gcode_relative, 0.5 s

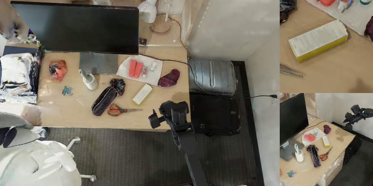R 490 38 250, 71 18 -68, 24 -97 -1, 86. Camera 282 184 1183, 30 -5 -95, -17 -99 0

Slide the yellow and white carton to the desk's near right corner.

G91 G1 X76.2 Y25.6 Z-112.2 A0.3 B0.2 C10.9 S86.0
